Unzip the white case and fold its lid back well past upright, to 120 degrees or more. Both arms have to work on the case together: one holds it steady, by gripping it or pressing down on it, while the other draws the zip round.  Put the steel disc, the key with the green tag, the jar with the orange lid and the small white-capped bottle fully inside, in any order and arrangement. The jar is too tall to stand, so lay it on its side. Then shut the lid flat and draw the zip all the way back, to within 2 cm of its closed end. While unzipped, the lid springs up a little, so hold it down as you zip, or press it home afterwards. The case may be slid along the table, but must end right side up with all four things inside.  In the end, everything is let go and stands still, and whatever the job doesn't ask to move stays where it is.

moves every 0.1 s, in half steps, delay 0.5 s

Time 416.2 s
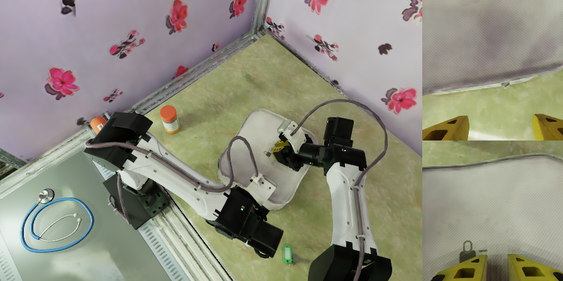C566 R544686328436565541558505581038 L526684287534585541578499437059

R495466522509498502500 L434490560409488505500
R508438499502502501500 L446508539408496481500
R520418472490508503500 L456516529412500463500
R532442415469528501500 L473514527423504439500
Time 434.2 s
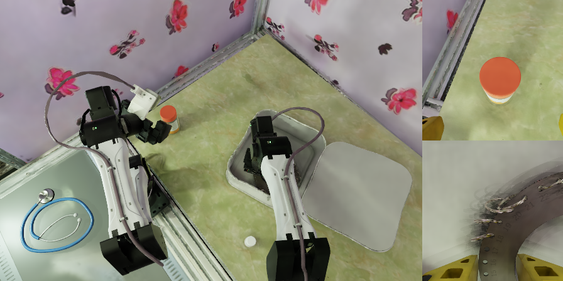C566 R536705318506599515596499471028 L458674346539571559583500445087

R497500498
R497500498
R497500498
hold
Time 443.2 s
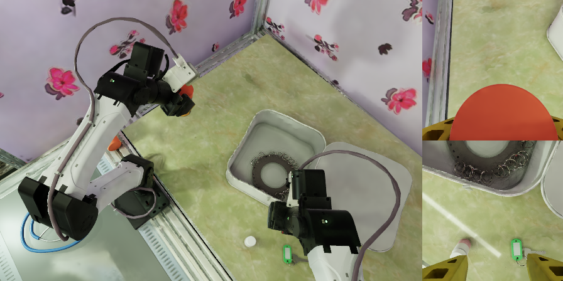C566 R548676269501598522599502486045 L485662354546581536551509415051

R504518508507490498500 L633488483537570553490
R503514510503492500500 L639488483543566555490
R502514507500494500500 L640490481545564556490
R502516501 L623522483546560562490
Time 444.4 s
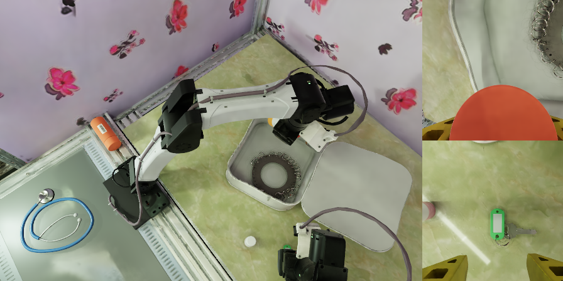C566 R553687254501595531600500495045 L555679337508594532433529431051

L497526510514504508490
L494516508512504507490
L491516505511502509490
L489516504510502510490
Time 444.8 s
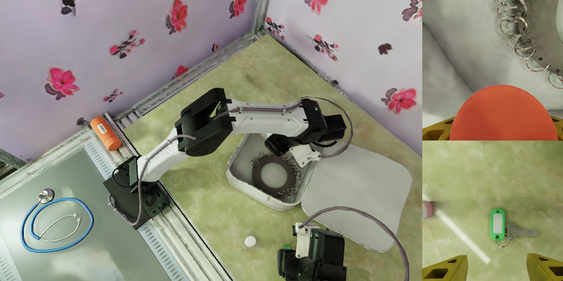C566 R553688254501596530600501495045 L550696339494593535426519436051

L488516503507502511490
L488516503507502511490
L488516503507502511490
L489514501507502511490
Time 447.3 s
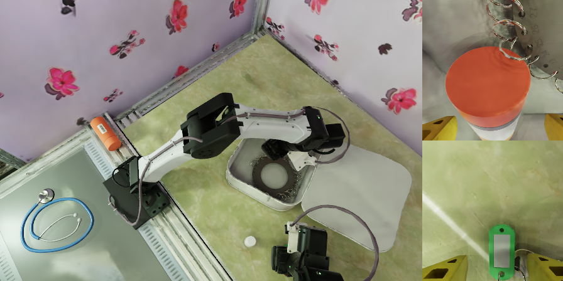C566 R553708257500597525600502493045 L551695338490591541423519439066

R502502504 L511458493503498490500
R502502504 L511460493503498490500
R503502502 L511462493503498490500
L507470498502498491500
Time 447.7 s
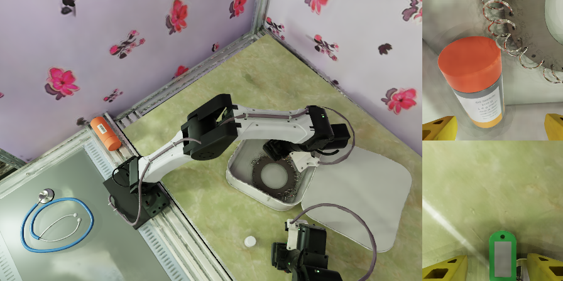C566 R553708259500596529600502493045 L550694337488591540422516439066

L502478501502500494500
L502486504
L500496503
hold
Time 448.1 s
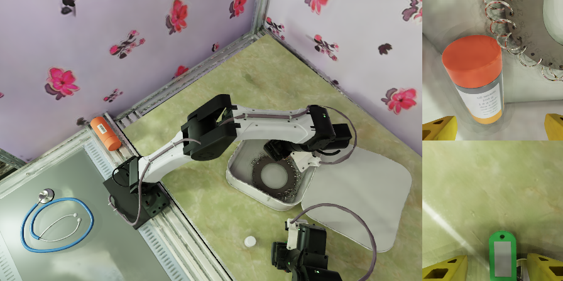C566 R553708259501595530600502493045 L551691336489591540423518439066

R500502497 L500504503
L500504503
R501502496 L500504503
R502502497 L500504503
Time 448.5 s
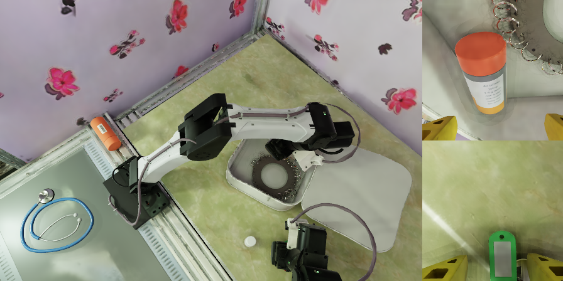C566 R553709260501595530600502492045 L551688335492591540424520439066

R501502496 L500504503
R500502497 L500504503
R500502497
R500502497 L500504503
L500504503
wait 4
R500502497498500499463
R500502497498500499463
R497502498499500502482
R494502498499500504489
R492502497499500504489
R494502498499500504489
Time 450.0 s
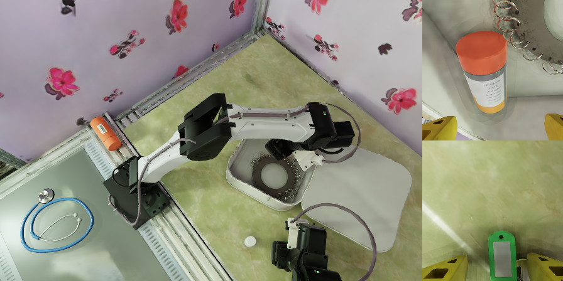C566 R554709260503595530600499491027 L551688336492591541424521439066

R495502496
R495502496
R495502496
R495502496
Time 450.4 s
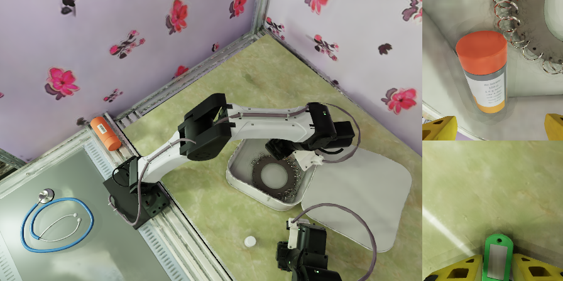C566 R555709260504595530600499491021 L551688336492591541424521439066

R495502496
R494502498
R494502498
R496502499
R496502499 L492492484498496493492
R496502499 L486484469496494486492
R496502499 L470456428489488468495
R497502498 L466418391482480445500
L462394352469474427500
L462392332458470418500
R497490498 L458428321444470422500
R497478498 L455464316433472429500
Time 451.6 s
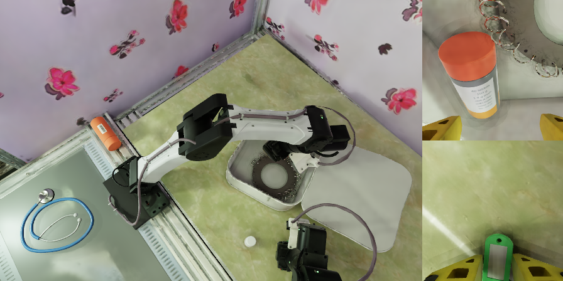C566 R555709260503595530600499491021 L546691333489591541424519438058

R497442498 L454506313423474439500
R497404495 L460526312415478443500
R497352490 L471532321413482452500
R502308497511500496490 L481528327411486458500
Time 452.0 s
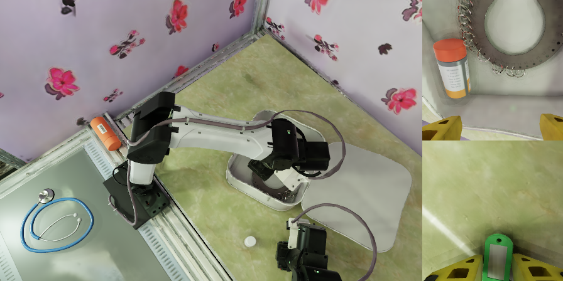C566 R554709260503595530600500491021 L535676310518594530437534430058

R504288498511502496490 L504506360423488465500
R502292491 L515488387436490472500
R496328528497506500490 L529468421452492477500
R492358562493508502490 L530460442463496479500
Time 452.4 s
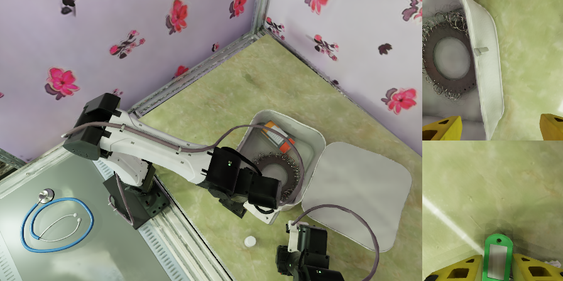C566 R553702256501597524600502491021 L520684285536593504448524418058

R487414610490510503490 L525462459472498483500
R483456634490514503500 L518466468477500487500
R484478646493518502500 L514468470480502489500
R500500500500500500500 L500500500500500500500
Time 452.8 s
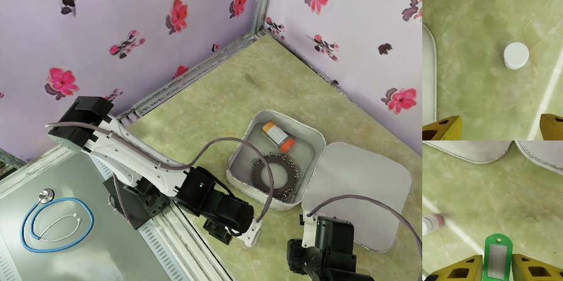C566 R554672260502595530599501489021 L517691271544588484453508412058

R500500500500500500500 L500500500500500500500
R502482478 L498504503
R505444545521498496500 L499504502
R507456536519498495500 L499504502
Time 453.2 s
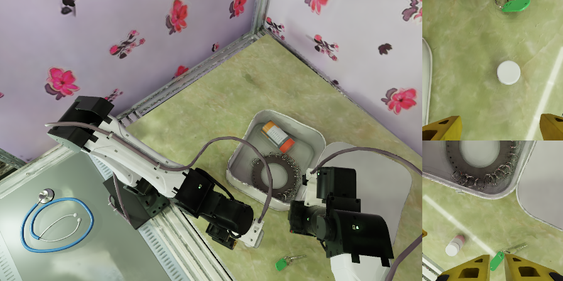C566 R551665282499597523599505484010 L519689269548586480455505411058

R507466526515498497500 L499504502
R509468525515498497500 L498504503
R507468523515498497500 L498504503
R505472522514498496500 L499504502
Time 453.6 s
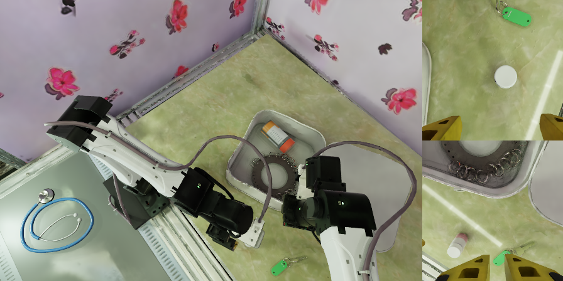C566 R550670279498599515599505484010 L519688268548585479455504411058

R505478517511498496500 L499504502
R504484511508498496500 L499504502
R504490508505498497500 L497504500
R502492504 L497504500
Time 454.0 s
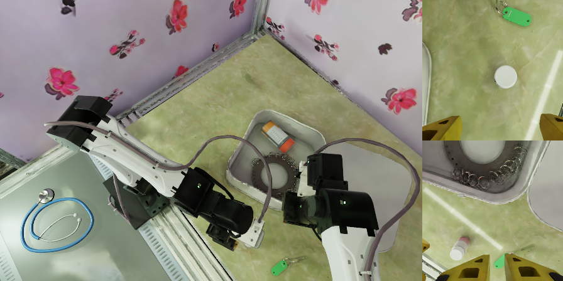C566 R550668280498598517599505484010 L519688268548585479455504411058

R502492504 L497504500
R502494501 L497504500
R503496500 L499504502
hold
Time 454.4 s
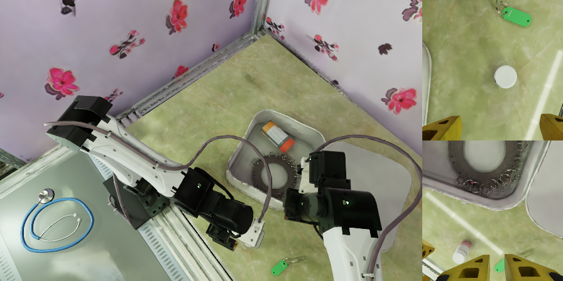C566 R550666282498598520599505484010 L519688268548585479455504411058

R504498498
hold
hold
L502508497
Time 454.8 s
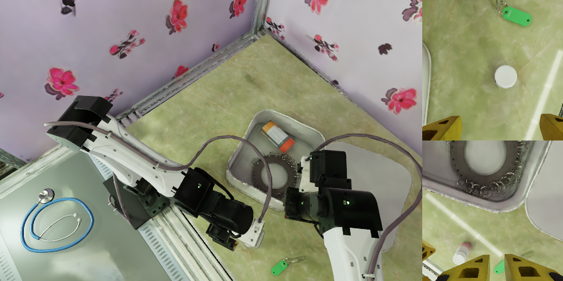C566 R550666282498598521599505485010 L519689268548585480455504411058

L508516493497500500500
L520538485494500498500
L534552476489500491500
L544554471486500489500
L550542469484500485500
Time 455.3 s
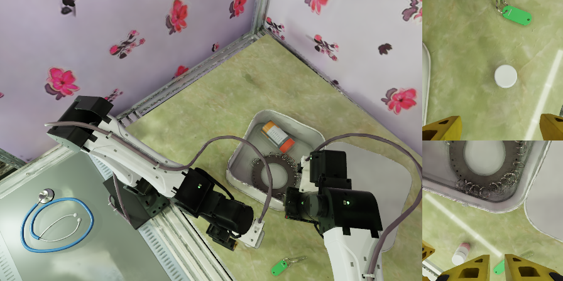C566 R550666282499598521599505485010 L519689269548585480455504411058

L552522467484500482500
L549512470485500483500
L540504475487500484500
L532498482487500487500
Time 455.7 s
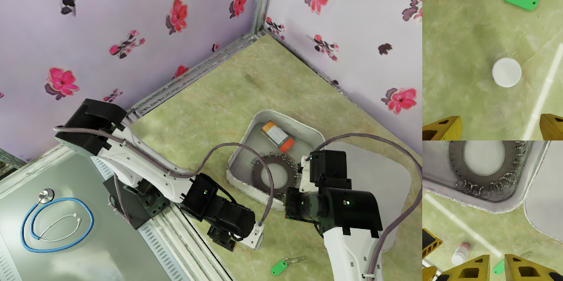C566 R551666282499598521599505485010 L519700268544588482455504411058

L524492486489500488500
L520490488490500490500
L516490490492500494500
L515492491492500494500
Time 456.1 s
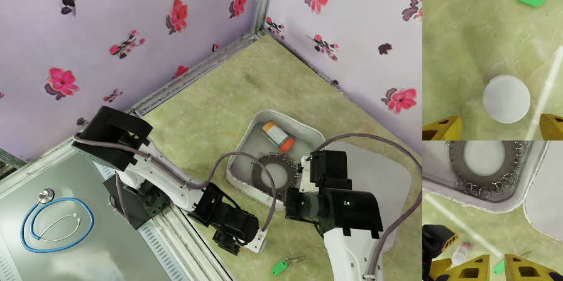C566 R551666282499598522599505485010 L523706266546586479454503411058

L512492492494500495500
L512494492494500495500
L508494496
L506498499
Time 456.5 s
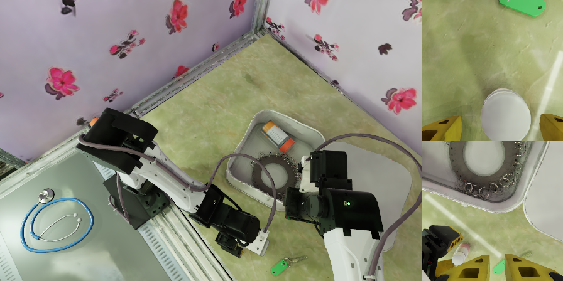C566 R551665282499598522599505485010 L525706265548585477454502411058

hold
hold
hold
hold
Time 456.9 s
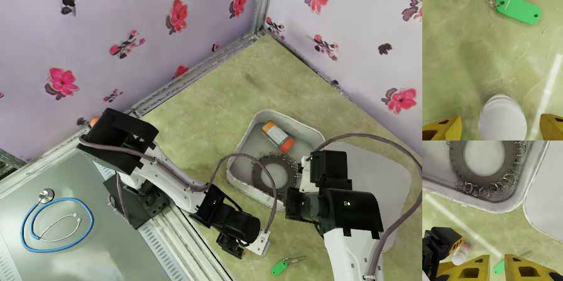C566 R551665282499598522599505485010 L526705263549583475453501412058

L499502502502498501462
L499502502500498500462
L499500502500498500480
L499500502502500501493
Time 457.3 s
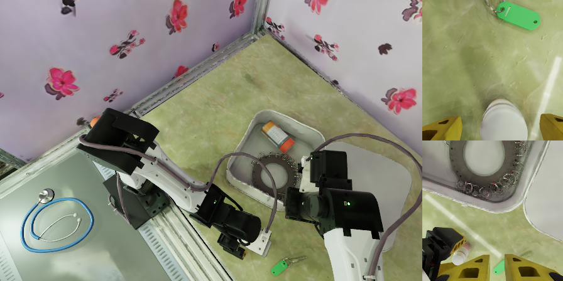C566 R551665282499598522599505485010 L526705263550583474454501411058

L499500502502500501493
L499500502502500501493
hold
hold
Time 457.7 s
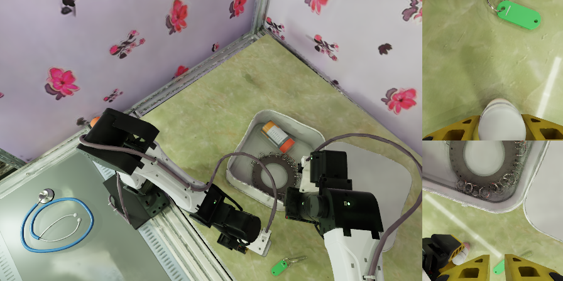C566 R551665282499598522599505485010 L526705263550583474454500411027

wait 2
R507500491499510502535
R518502481499518502535
R540502455499542504518 L499488502
R564500439499566507500 L500476500
R582498425499586507500 L500436500
R588498422499598507500 L501396498
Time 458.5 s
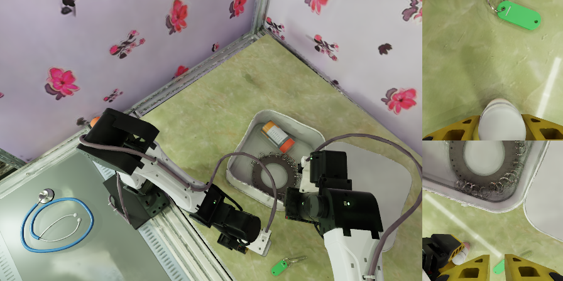C566 R551666282499598521599505485026 L526705263550583474454500411027

R565516419497600508500 L517352521498490496490
R540532417495598509500 L530332546499480494490
R497544436496574505500 L540364598502462501490
R472546458499552502500 L543402636504448511490
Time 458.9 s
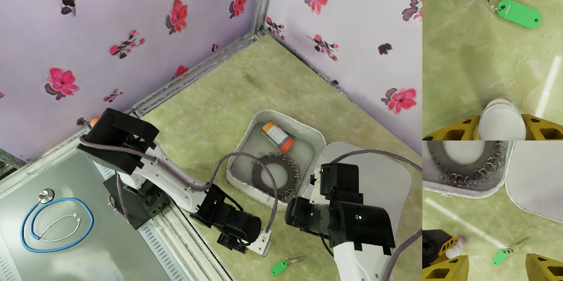C566 R558667272501598519592506462044 L525705264548585476454500411027

R457542481503530500500 L546462661506440515490
R447542493504518498500 L552498666506438515490
R446540498502510497500 L555552656504442514490
R448540497504508495500 L558580646504448511490
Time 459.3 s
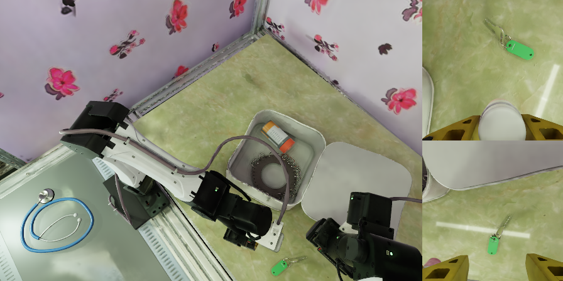C566 R565671257505599514567507426044 L533680268554581477462500408027

R451536497504506495500 L557586622503456502490
R454534497504506495500 L566580603503464492490
R468522502504506495500 L558566569504476485490
R479516504502508497500 L545560543505484484490
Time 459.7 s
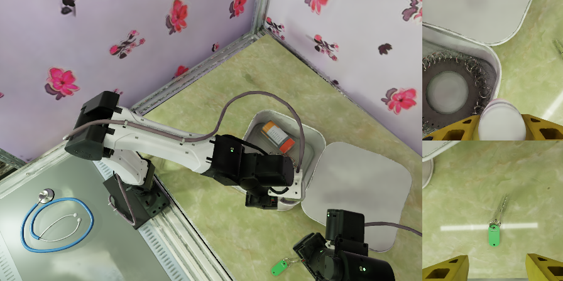C566 R556678252506599512560506420044 L542678295552586497494499400027

R493508505502508497500 L531550522504492485490
R498504503502508497500 L528542512504496485490
R500502503501506496500 L526528513506496487490
L524518511506496487490
